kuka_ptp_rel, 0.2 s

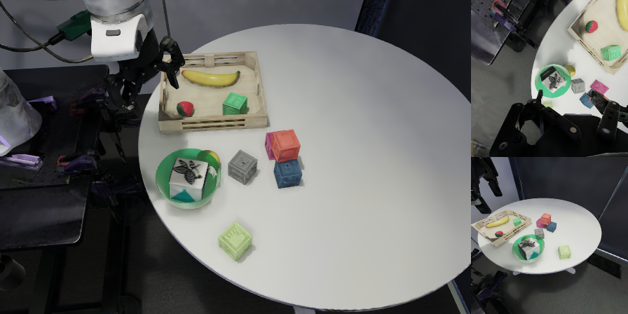R joints -12 -18 -10 -150 1 137 30, 404 -148 283, 10 4 -99, 77 63 10, 88. Camera 503 -663 783, 6 59 -80, 100 -10 1

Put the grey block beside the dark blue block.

PTP_REL {A1 -0.24, A2 5.05, A3 1.34, A4 2.03, A5 1.03, A6 2.61, A7 8.23}
